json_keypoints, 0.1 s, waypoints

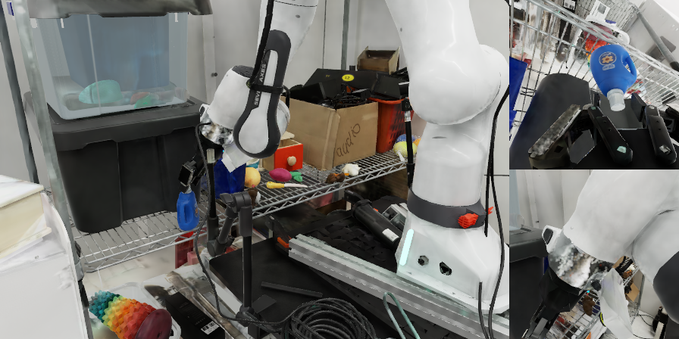R 545 259 122, 42 28 -86, -54 84 2, 48. Camera -428 650 569, 80 -48 -37, -52 -85 -1
{"arm": {"points": [495.5, 224.9, 225.5, 563.5, 230.3, 121.1, 527.2, 287.5, 122.4]}}

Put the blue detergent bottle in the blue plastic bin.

{"arm": {"points": [497.4, 229.8, 225.5, 565.3, 234.9, 121.1, 529.3, 292.2, 122.4]}}
